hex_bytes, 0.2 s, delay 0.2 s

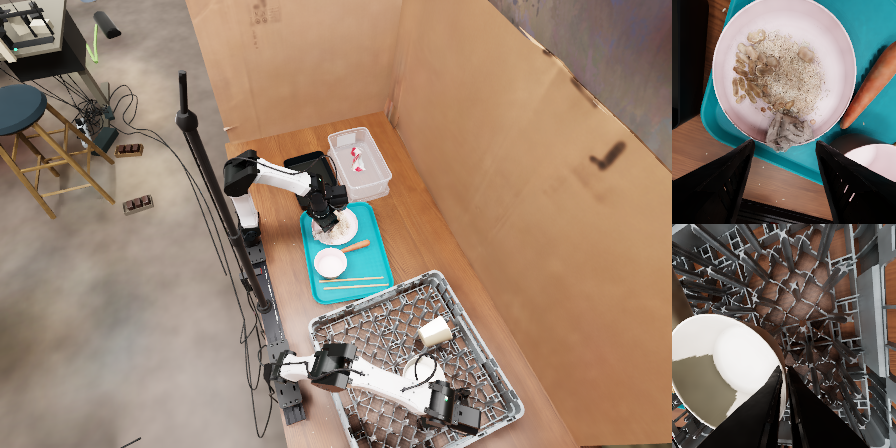R 255 1132 124, 15 96 21, 14 19 -97, 4. L -48 1190 734, 8 100 6, 64 -1 -77, 65. Camera 1277, 0 85 53, 100 0 0

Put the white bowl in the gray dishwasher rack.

7FB8038037FC8117FCFFF7E38058D27F97F78084C9
